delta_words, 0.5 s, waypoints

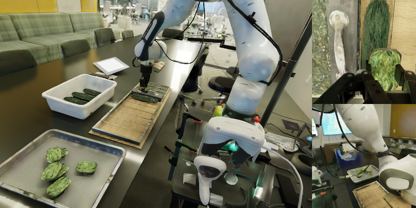R -16 491 1030, 1 100 0, -27 0 -96, 39. Camera 586, 6 50 86, 99 -12 0

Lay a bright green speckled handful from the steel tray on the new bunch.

R right 3 down 16 near 1 tipaway 0 close 39
